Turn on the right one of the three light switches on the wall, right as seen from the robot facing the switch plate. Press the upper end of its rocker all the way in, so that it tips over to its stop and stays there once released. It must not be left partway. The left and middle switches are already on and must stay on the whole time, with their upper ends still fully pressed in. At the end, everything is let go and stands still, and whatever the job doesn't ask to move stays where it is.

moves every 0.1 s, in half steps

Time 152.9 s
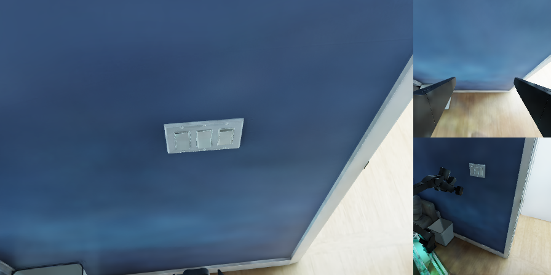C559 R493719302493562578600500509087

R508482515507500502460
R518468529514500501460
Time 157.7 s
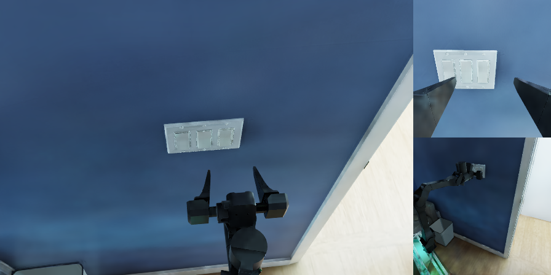C559 R511685345491500600600502509086

hold
hold
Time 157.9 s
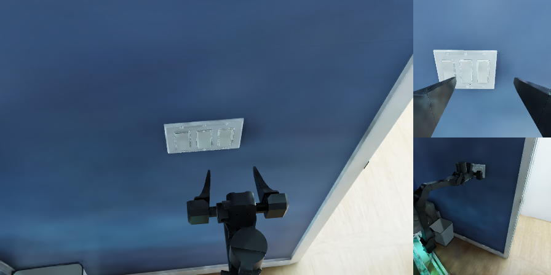C559 R511685345491500600600502509086

hold
hold
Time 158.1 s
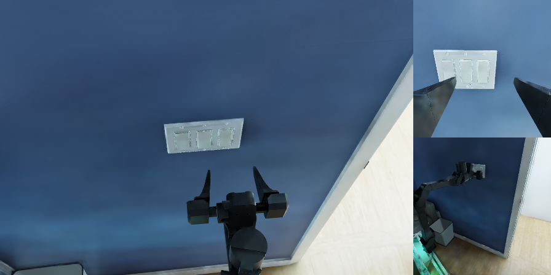C559 R511685345491500600600502509086

hold
hold
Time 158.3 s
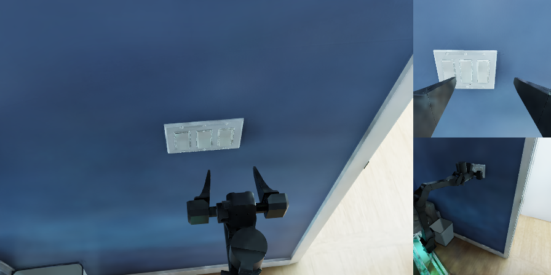C559 R511685345491500600600502509086

hold
hold
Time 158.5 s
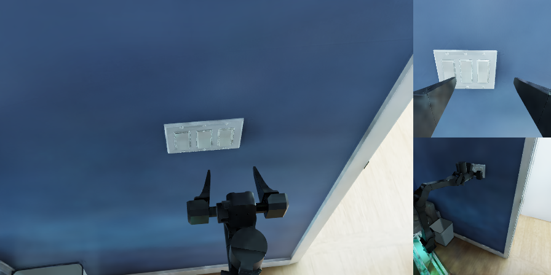C559 R511685345491500600600502509086

hold
hold
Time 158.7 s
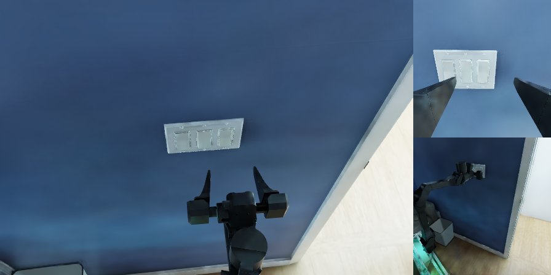C559 R511685345491500600600502509086

done
